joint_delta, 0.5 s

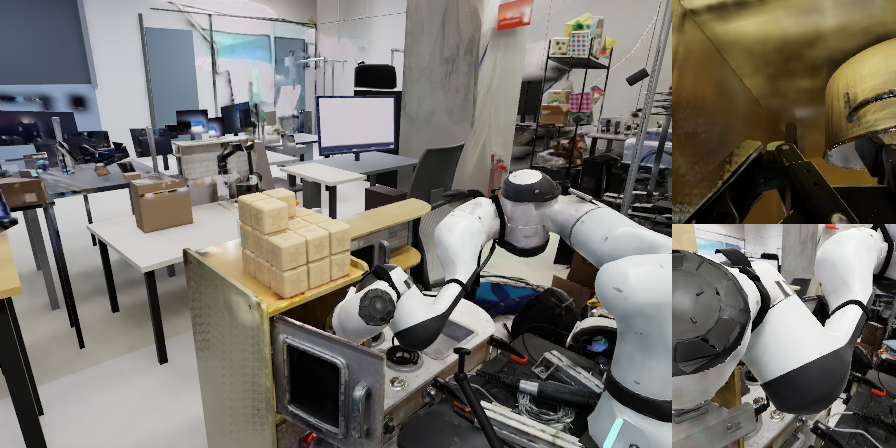R joints 150 -80 -105 -122 -136 92 111, 578 322 236, 71 -16 -68, 21 98 0, 47. Camera -146 862 863, 73 -60 -33, -63 -78 0

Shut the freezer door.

R457538533414496533461521
